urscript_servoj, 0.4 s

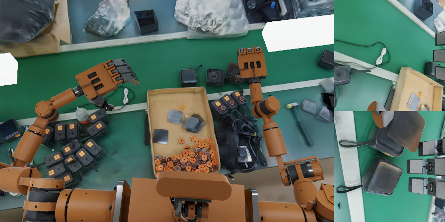R joints 137 -79 -116 -54 -42 9 55, 736 -286 92, -4 -5 -100, -69 72 -1, 54, tips -129 -46 138, -170 -122 124, -129 -138 130, -106 -164 117. L joints -99 -34 -77 102 -140 -38 -88, 491 315 220, -3 10 -99, 99 -14 -4, 114, tips -133 41 141, -208 171 111, -182 200 110, -153 225 99. Camera -46 55 1355, 39 2 -92, 6 -100 1
servoj([2.3915, -1.3703, -2.0246, -0.9499, -0.7354, 0.1657, 0.9554]) # right
rq_move(135) # right
set_thumb([-0.129, -0.046, 0.138]) # right
set_index([-0.170, -0.122, 0.124]) # right
set_middle([-0.129, -0.138, 0.130]) # right
set_ring([-0.106, -0.164, 0.117]) # right
servoj([-1.7361, -0.6017, -1.3455, 1.7723, -2.4422, -0.6668, -1.5379]) # left
rq_move(14) # left
set_thumb([-0.133, 0.041, 0.141]) # left
set_index([-0.208, 0.171, 0.111]) # left
set_middle([-0.182, 0.200, 0.110]) # left
set_ring([-0.153, 0.225, 0.099]) # left

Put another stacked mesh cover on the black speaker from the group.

servoj([2.3317, -1.4625, -1.8263, -0.8894, -1.0500, 0.0549, 1.0707]) # right
rq_move(137) # right
rq_move(15) # left
set_thumb([-0.134, 0.041, 0.141]) # left
set_ring([-0.154, 0.225, 0.099]) # left
